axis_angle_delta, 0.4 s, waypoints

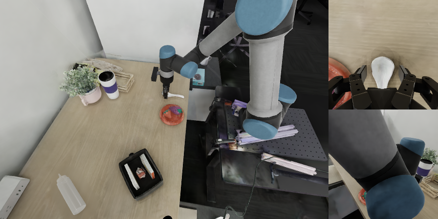R 493 -154 29, 0 0 -100, 0 -100 0, 58. Camera 427 506 766, 7 -58 -81, -99 -12 0

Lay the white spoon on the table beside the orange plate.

position: 0.1 0.0 2.4; gripper: 8.5
